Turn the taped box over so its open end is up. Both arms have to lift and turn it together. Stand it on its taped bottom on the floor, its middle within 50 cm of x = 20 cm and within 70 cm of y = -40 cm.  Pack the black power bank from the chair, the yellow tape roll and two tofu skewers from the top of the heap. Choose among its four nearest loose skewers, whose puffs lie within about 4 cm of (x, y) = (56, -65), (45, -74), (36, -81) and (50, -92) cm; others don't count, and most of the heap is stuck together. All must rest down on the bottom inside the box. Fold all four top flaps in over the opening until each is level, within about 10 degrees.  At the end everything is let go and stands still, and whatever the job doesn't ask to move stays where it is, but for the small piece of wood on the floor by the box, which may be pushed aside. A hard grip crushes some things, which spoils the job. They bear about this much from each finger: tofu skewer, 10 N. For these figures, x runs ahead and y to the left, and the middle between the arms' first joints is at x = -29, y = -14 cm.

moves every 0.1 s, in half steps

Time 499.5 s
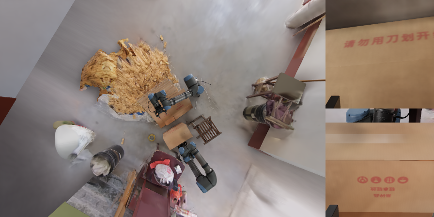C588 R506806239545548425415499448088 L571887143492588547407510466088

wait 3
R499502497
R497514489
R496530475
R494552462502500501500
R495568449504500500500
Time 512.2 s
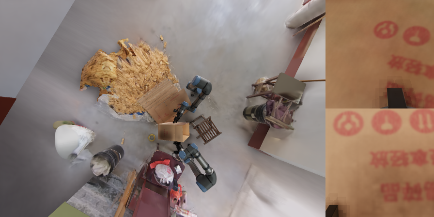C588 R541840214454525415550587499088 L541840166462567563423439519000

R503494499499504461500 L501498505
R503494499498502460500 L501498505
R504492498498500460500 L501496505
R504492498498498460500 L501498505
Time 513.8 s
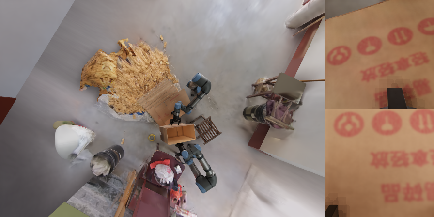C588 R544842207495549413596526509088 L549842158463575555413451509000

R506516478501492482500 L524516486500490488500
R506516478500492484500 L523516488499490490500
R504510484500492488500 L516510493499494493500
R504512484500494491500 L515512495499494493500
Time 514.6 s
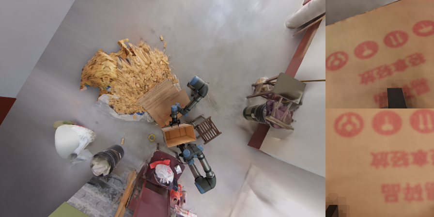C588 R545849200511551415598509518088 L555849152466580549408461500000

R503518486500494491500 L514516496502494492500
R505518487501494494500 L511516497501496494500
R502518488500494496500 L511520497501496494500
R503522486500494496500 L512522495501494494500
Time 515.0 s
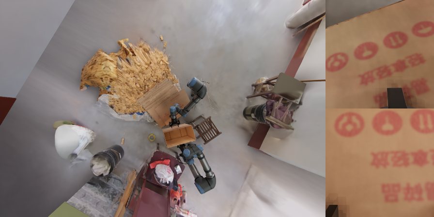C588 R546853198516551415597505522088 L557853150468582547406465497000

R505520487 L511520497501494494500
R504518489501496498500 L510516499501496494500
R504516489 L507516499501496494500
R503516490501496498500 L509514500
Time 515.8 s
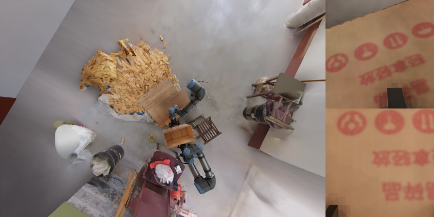C588 R546858195521551416597502525088 L560858148470584545405470493000

R503510495 L502510504
R503510495 L502508504502498497500
R503510495 L502506504
R503508495500498500500 L501504505
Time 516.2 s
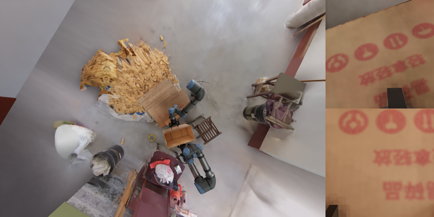C588 R546860195521551416597502526088 L560860148471585544404471492000

R505508496 L501504505504500498500
R505506496 L503504506
R502504497 L503504506
R502506497 L501504505
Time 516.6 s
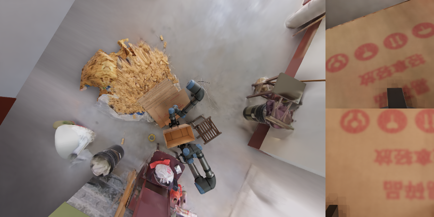C588 R546861194522551417597502526088 L561862147472585545404473492000

R502506497 L499502506503500499500
R504504498500498500500 L501502505
R505504496 L501504505501498498500
R505504496 L501504505
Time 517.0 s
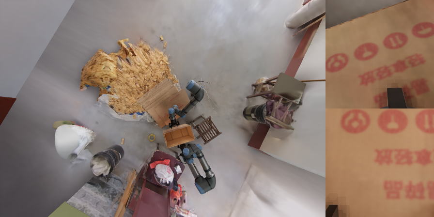C588 R546862194522551417596502527088 L561862147472585545404473491000

R503504495 L500502504
R503502495 L501502505
R503504495 L501502505504500498500
R503504495500498500500 L501504505
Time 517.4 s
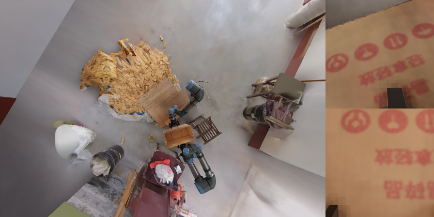C588 R547863194522551417596502527088 L561863147473585544404474491000

R502502497 L501502505
L501500507
L501496507
L501496507
L501496507
L499498506
L499498506
L499498506
L501498507
L501498507
R500508496 L500510504501500498500
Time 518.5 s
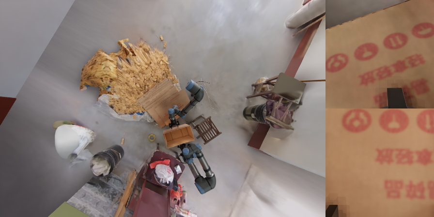C588 R547864194523551417596502527088 L561864147473585545404475491000

R499520493499498502500 L499520502502498497500
R499528490 L500530500503498495500
R500526491501496503500 L500528500505498496500
R500524491 L499528502503498495500
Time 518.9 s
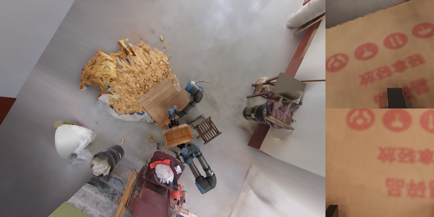C588 R546869193523552418596502528088 L561869146475586545403478489000

R499524493 L497528501
R499528493502500501500 L497530501503500495500
R499522495 L496524502
R499522495502500504500 L496524502503500495500
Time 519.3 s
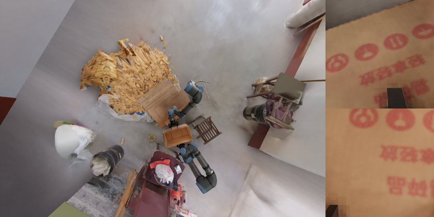C588 R545873192523553418596503529088 L561874145478586545403481489000

R498524496 L495526504
R498528496 L495530504505500496500
R499518497 L494520506
R501520498 L496518507505500496500
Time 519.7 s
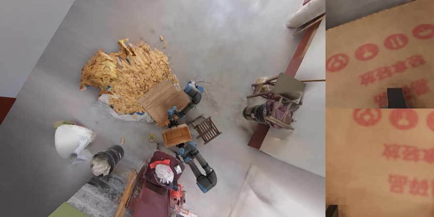C588 R545877192522554419596504529088 L560879145480586546402483488000

R503522499 L499522506500502496500
R504524498 L501520507
R504522498 L499520506502502497500
R504524498 L499522506503500495500
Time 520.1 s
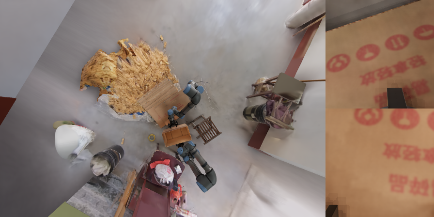C588 R545882192522553418596504529088 L560883145482587546402486489000

R503528499 L498526508503500495500
R503526499 L499524506501500494500
R503516499 L499512506
R501508498 L499504506
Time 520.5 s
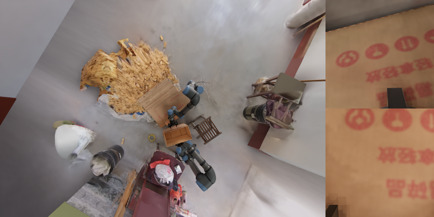C588 R545885192522553418596504529088 L560887145485588546401489489000

R502502501 L500496504
R500500504 L500496500
R498496508 L502492497
R499490511 L502490492
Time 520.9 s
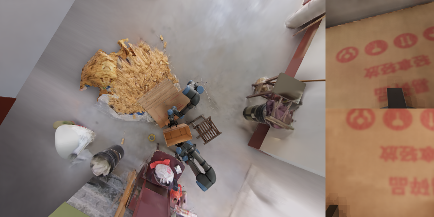C588 R545886192522554419596504529088 L560887145485587546401489489000

R497480514503500502460 L504482489499500502540
R497470517508500502460 L503474486497500501540
R494452519518500505460 L504452484492500498540
R494438519526500508473 L504438481487498495534
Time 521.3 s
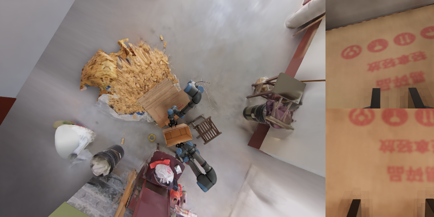C588 R544880195521560423596503529051 L561881142486589543401490490031

R496418516533498512489 L503418483484498496522
R497410514533498512500 L503412486484500496509
R499402511533498512500 L503404490484500496500
R497402510533500512500 L502404492482500495500
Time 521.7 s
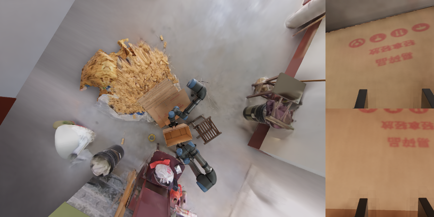C588 R543865198517576438595503530044 L562865139489593534401492490046

R500404504533500512500 L500406496482500495500
R500406504533500512500 L499408497484500496500
R503414499531500511500 L499416502484500496500
R501420498533500512500 L499422506484498496500
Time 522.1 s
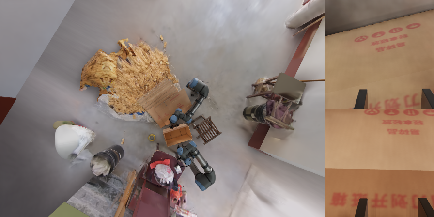C588 R543849198511589455595503531044 L562849139492597524401494491046

R504432493533500512500 L497434510482500495500
R503442490533500512500 L496442511484500496500
R504468493519500506500 L496466507490500497500
R501486498508500502500 L498486503
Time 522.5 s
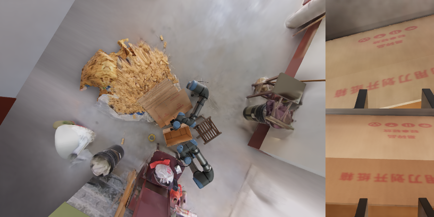C588 R543840197506595470595504531044 L562840141495599516400496492046

hold
hold
hold
R489500507501504498500
R455498530502516497500
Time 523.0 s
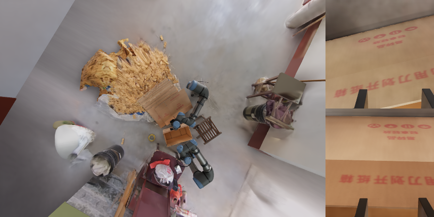C588 R542840198506595471595503530044 L562840140495599516400496491046

R407496567505536496500
R360494609507556492500
R326492652508574491500
R304490694507588488500
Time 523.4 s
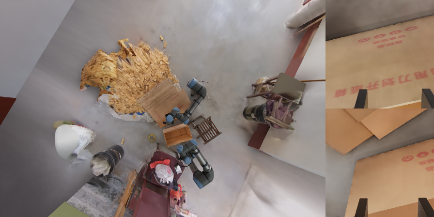C588 R516838219501596473600497493044 L562840141495599516400496491046

R295488738508600486500
R369492665506568490500
R377492688506572490500
R374492737504586489500
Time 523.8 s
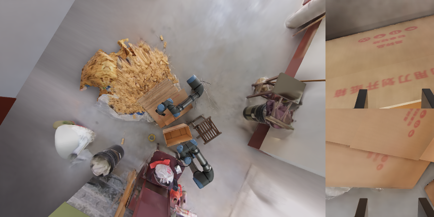C588 R489836255495597478584492446044 L562840141495599516400496491046

R387492714503576490500
R411492725503578490500
R420490765504588489500
R431492737503578490500
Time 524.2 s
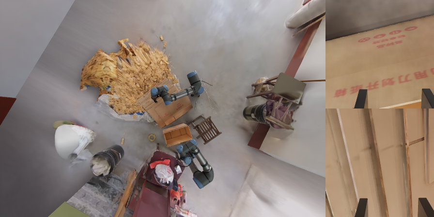C588 R471835302491598484541489410044 L562840141495599516400496491046

R458492731503574490500
R477492759501582489500
R481492731503572490500
R503494709502566492500
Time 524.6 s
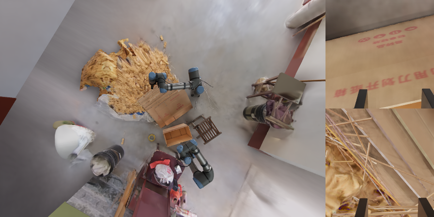C588 R467833342491599489497489401044 L562840141495599516400496491046

R518492715502568492500
R533490777500588491500
R543494720499570493500
R539496662501554494500
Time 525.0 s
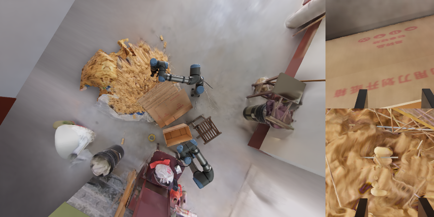C588 R472832384492600494453491412044 L562840141495599516400496491046

R527498598500532496500
R513498542501514498500
R504500509
hold
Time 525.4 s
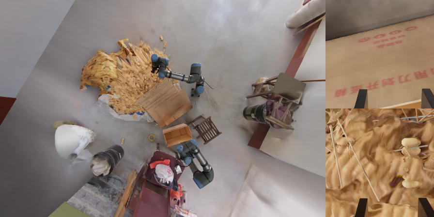C588 R475832393493600495444492417044 L562840141495599516400496491046

hold
hold
L490502526500498500500
L459510596506490501500
L424526685513482501500
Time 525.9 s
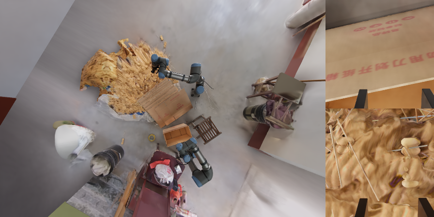C588 R475831392493600495444492417044 L557841151494598518401496488046

L406548750519474499500
L413570773520474498500
L435576746518476497500
L463560670513484498500
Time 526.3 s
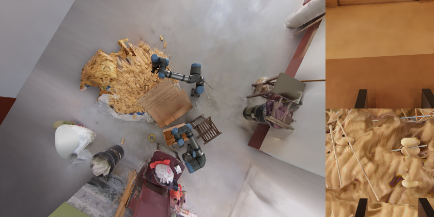C588 R475831392493600495444492417044 L543852196491596528404499472046

L485530579505492499500
L496508519
hold
hold
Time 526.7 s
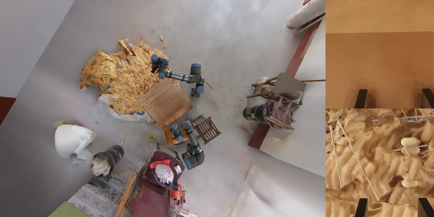C588 R475831392493600495444492417044 L541855202491595529405500470046

hold
hold
hold
hold
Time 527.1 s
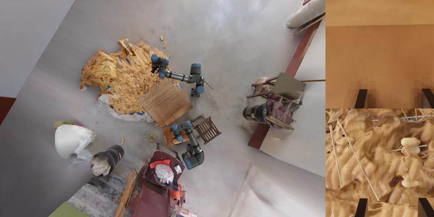C588 R475831392493600495444492417044 L541855202491595529405500470046

hold
L495532513497500498500
L489588535489500496500
L487614543487500495500
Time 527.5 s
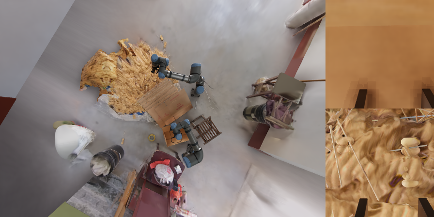C588 R475831392493600495444492417044 L540863206492596525405500470046

L493574528490500497500
L500524509
hold
hold
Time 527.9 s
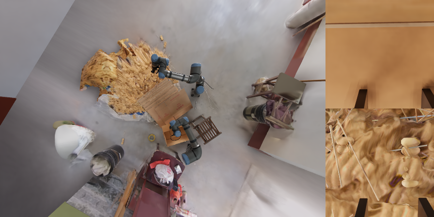C588 R475831392493600495444492417044 L540870208493597523405500470046

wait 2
L497500501501502503500
L487498502500506504500
L472492505497514510500
L455488506495522513500
L441486506493528517500
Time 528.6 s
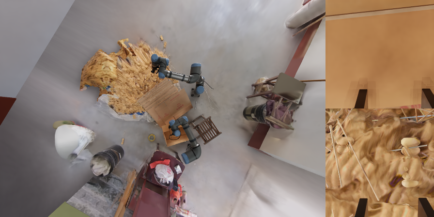C588 R475831392493600495444492417044 L534868209489597522402494480046

L433486505492534518500
L424484505488536521500
L418484502486540524500
L414482497484542523500
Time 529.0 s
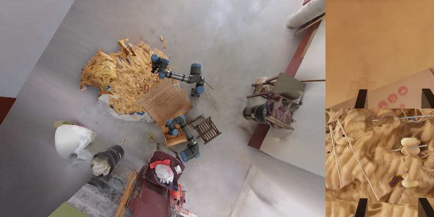C588 R475831392493600495444492417044 L521865210481596518402480504046

L413482494483544522500
L413482492481542521500
L416482489481540521500
L423484486480538519500
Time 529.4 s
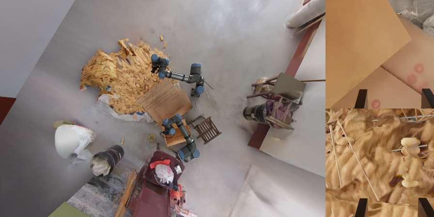C588 R475831392493600495444492417044 L505862208472595513411469533046

L431486484479534516500
L438488483480530514500
L449490485484526512500
L460492489488520509500
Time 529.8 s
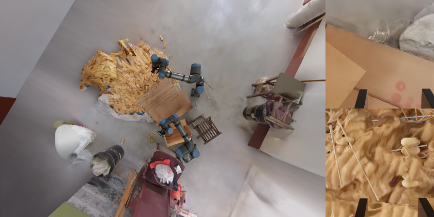C588 R475831392493600495444492417044 L495860206466594508422466552046

L477496492493512505500
L489498496
L497500498
hold
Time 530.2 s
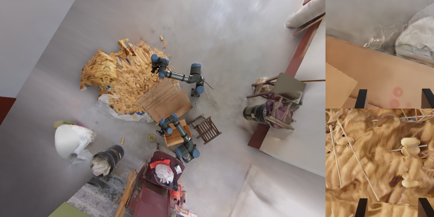C588 R475831392493600495444492417044 L493860205464593508424466556046

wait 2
L496504495
L489514491495506501500
L477528484489514503500
L463544476481522505500
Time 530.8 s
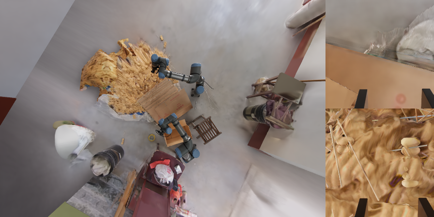C588 R475831392493600495444492417044 L490863203464593505428468561046

L453556466475526507500
L445568459470530508500
L439574449467536506500
L436582443461538503500
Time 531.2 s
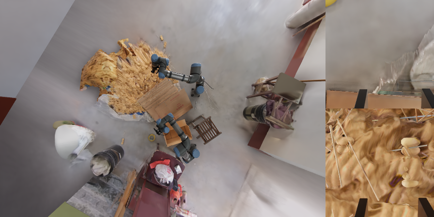C588 R475831392493600495444492417044 L480875196460591495443479579046

L435586436458542501500
L437588432456542500500
L440586427457542499500
L444586424456540496500
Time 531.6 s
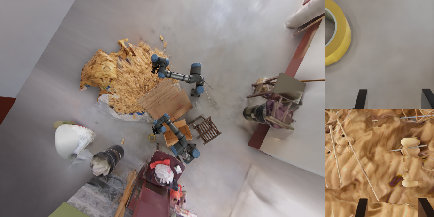C588 R475831392493600495444492417044 L469890183457588482466503594046

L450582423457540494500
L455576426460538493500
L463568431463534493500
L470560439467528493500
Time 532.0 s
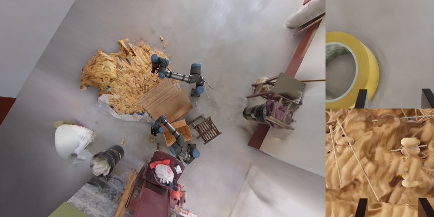C588 R475831392493600495444492417044 L461904170455584470489528595046

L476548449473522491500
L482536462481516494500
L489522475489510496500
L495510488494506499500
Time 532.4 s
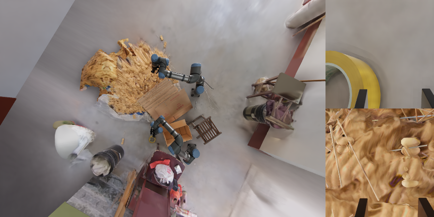C588 R475831392493600495444492417044 L458910164455582465500539592046

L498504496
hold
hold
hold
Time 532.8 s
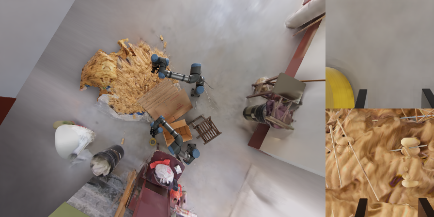C588 R475831392493600495444492417044 L458910163455582465501540592046

hold
hold
L512510454482504492500
L531524373448510475500
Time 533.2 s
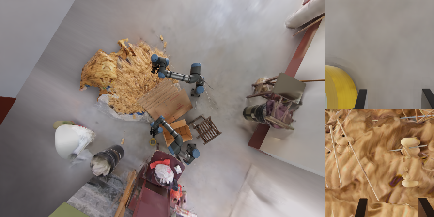C588 R475831392493600495444492417044 L459911159457581460503546589046

L538526340435514468500
L523514396457510478500
L507502467488504493500
hold
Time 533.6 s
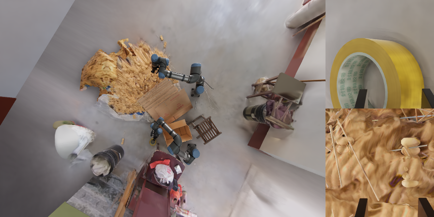C588 R475831392493600495444492417044 L463913142463574443514564575046

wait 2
L496514495
L487538486500502504500
L482548483501504507500
L489532487499504506500
